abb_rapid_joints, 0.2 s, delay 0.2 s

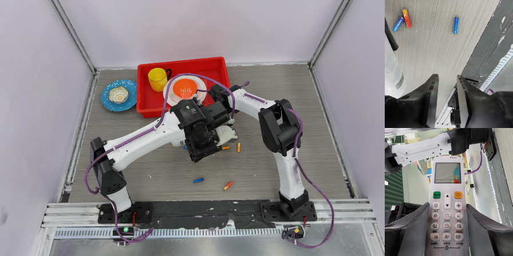R joints 31 125 94 -55 -84 12, 244 37 172, -50 86 -10, -6 -15 -99, 47. L joints -61 99 102 -82 3 11, 150 29 200, 4 -18 -98, -95 -30 2, 27. Camera -176 18 947, 50 3 -86, -1 -100 -4
T_ROB_R: MoveAbsJ [30.7,124.5,93.8,-54.8,-83.8,11.8], vmax, fine, tool0;
T_ROB_R: g_MoveTo 46.5;
T_ROB_L: MoveAbsJ [-60.9,99.0,101.6,-82.1,2.6,10.8], vmax, fine, tool0;
T_ROB_L: g_MoveTo 27.1;

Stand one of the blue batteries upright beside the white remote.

T_ROB_R: MoveAbsJ [31.2,120.8,93.6,-54.9,-83.7,-20.9], vmax, fine, tool0;
T_ROB_R: g_MoveTo 35.8;
T_ROB_L: MoveAbsJ [-65.1,105.8,93.6,-75.7,0.2,8.7], vmax, fine, tool0;
T_ROB_L: g_MoveTo 28.2;
